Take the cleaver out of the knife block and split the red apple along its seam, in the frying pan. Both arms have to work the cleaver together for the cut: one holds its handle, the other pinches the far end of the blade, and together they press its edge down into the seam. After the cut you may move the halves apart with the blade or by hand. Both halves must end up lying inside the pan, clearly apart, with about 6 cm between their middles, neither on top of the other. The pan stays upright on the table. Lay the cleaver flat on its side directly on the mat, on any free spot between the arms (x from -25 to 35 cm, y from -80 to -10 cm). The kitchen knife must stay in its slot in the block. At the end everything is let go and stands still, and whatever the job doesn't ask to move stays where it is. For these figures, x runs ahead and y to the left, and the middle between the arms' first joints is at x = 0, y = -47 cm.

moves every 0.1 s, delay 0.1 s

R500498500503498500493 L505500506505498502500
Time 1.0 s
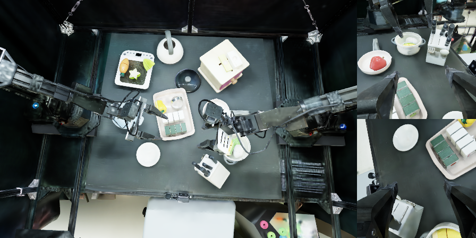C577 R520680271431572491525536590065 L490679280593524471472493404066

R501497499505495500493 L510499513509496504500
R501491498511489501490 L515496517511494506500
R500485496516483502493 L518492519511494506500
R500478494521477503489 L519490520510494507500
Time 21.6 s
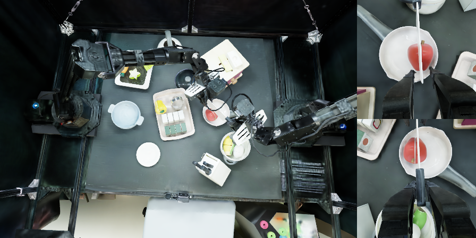C577 R551698289456581538575510565011 L533704309535576446425488435018

L501498501
L501498501
L501497501
L501498501
L501498500
L501498500
L501498501
L501498500
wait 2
R498500498499503500490
R496500496499505500490 L500499499
R495499495500504500490
R495499495 L499499499
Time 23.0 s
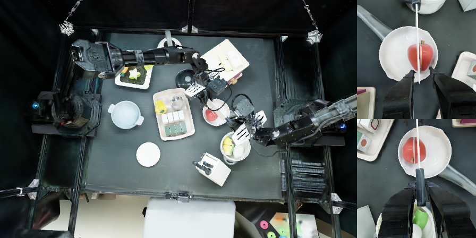C577 R551698289458582540577510563011 L533704309535576446425488435018

R494499495
R495498496
R496497498
R496497498 L498501499
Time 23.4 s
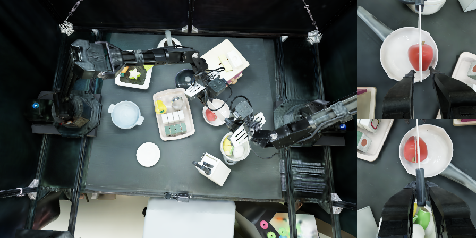C577 R550699288459582540578509562011 L533703309535576446425489435018

R496497498 L498501499
R496497498 L499502499
R497497499
L499502499
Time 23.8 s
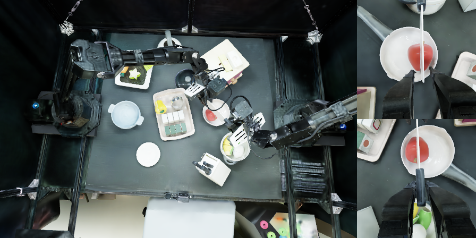C577 R550698288458582540578510562011 L533703309535576446425489435018

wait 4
R501501500
hold
R501502500 L500500500500501500500
R501502501
R502503501 L500500501
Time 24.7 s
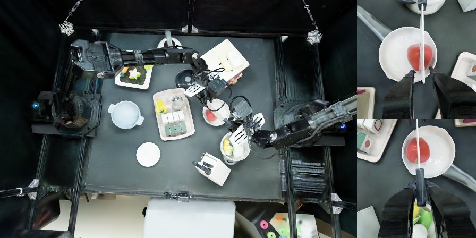C577 R549698287458581540578510562011 L533703309535576446425488435018

R502503501500500499490 L500500501500502500500
R502504501 L500500501500502500496
R502505501
R501505501 L501502501
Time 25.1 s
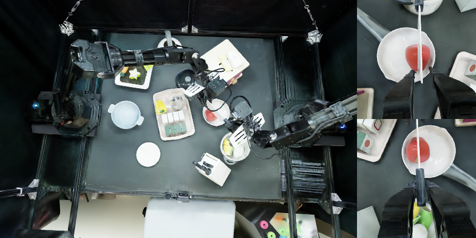C577 R549698287458582540578510562011 L532703308534576445424488436017

R501506501 L501502501500501500500
R502505501 L500503501
R503505502 L500503501
R500500500500500500490 L500500500
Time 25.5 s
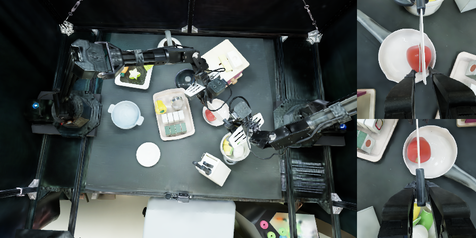C577 R549699287458581540578510562011 L533703308534576445423489437016

R500500500 L500500500
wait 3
R500499500
R500497499
R502498501
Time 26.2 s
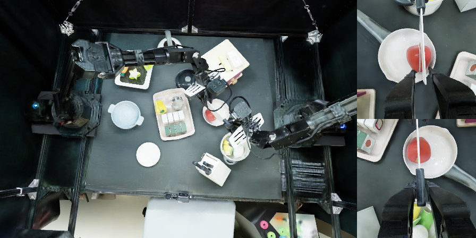C577 R549699287458581540578510562011 L533703308534576445423489437016

R502498501
R501498501
R502499501
hold
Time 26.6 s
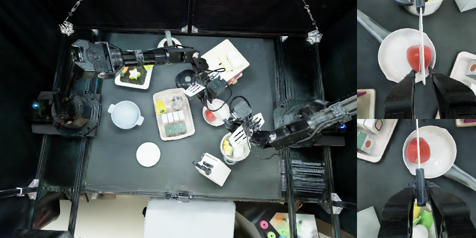C577 R549698287458581540578510561011 L533703308534576445423489437016

hold
hold
hold
R502501501
R502501501
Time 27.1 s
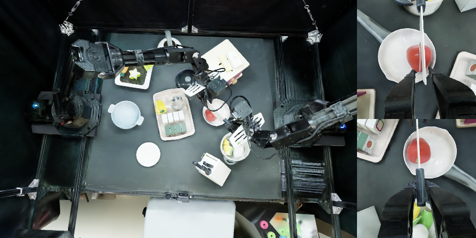C577 R549698287457581540578510562011 L533703308534576445423489437016

R501501501
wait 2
R501502500
R501502500500501499490
R500502500
R500503500
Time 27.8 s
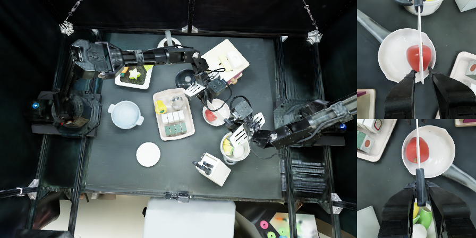C577 R549698287458582540578510562011 L533703308534576445423489437016

R499503500501500499490
R499504500
R499504500501500498490
R500504500
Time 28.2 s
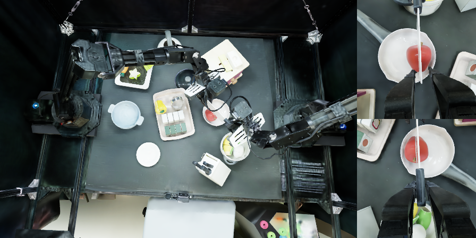C577 R550699288459582541578509562011 L533703308534576445423489437016

R500500500500500500490
R500500500
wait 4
R499501500
R499501500
R498502499
R498502499
